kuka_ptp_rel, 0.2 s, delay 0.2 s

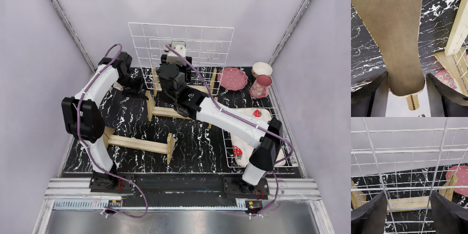R joints 59 101 97 1 67 0, 367 2 383, 99 -14 -1, -14 -99 3, 48. L joints -9 108 98 -67 16 -90, 391 167 165, 19 -30 -94, 96 -15 24, 43. Camera -142 -5 854, 51 3 -86, 4 -100 -1

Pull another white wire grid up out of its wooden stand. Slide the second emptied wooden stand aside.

R: GRIP(5.4)
L: PTP_REL {A1 4.35, A2 -0.32, A3 -0.23, A4 -1.80, A5 1.26, A6 4.63}
L: GRIP(30.9)
